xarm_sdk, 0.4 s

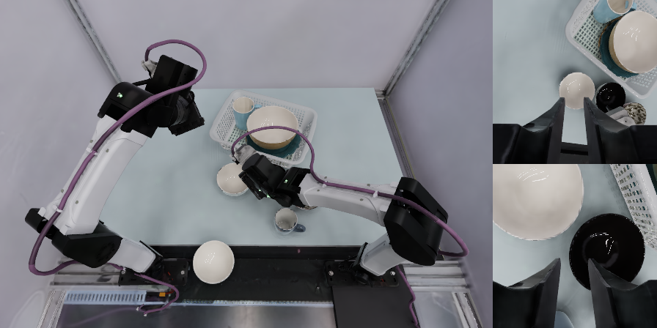R 257 -10 104, 60 32 -74, 65 -73 21, 32. L 312 162 338, 69 1 -72, 27 -93 25, 23. Camera -119 13 856, 51 2 -86, 1 -100 -2
right.set_servo_cartesian([256.7, -10.4, 103.7, 164.3, -39.9, 51.7])
right.set_gripper_position(310)
left.set_servo_cartesian([311.9, 162.5, 338.2, 161.0, -40.3, 28.8])
left.set_gripper_position(221)

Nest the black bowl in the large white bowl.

right.set_servo_cartesian([262.2, -7.7, 79.0, 164.0, -40.7, 51.4])
right.set_gripper_position(315)
left.set_servo_cartesian([311.9, 162.5, 338.4, 160.9, -40.3, 28.9])
left.set_gripper_position(226)
